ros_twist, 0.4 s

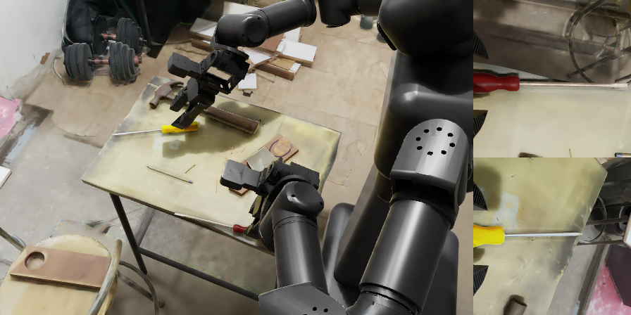R 578 -31 57, 57 26 -78, 42 -91 1, 52. L 289 213 58, 31 2 -95, 5 -100 0, 49. Camera 178 687 1023, 17 -54 -82, -95 -30 0

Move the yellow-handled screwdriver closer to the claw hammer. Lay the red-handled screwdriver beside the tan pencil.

right_twist: {linear: {x: -0.002, y: 0.000, z: -0.005}, angular: {x: 0.00, y: 0.00, z: 0.00}}
right_gripper: {position: 0.053}
left_twist: {linear: {x: -0.003, y: 0.002, z: 0.001}, angular: {x: 0.00, y: 0.00, z: 0.00}}
left_gripper: {position: 0.050}
